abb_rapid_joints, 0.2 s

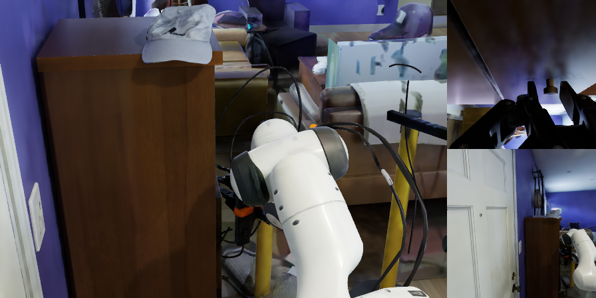R joints -61 52 -21 -95 141 107 -54, 765 313 -59, 58 81 -1, 1 0 100, 31. Camera -639 126 749, 89 11 -44, 12 -99 0
MoveAbsJ [-60.8,51.6,-21.0,-95.3,141.0,107.4,-54.5], vmax, fine, tool0;
g_MoveTo 31.5;

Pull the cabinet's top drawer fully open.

MoveAbsJ [-60.9,51.3,-21.0,-95.8,141.2,106.8,-54.8], vmax, fine, tool0;
g_MoveTo 0.2;
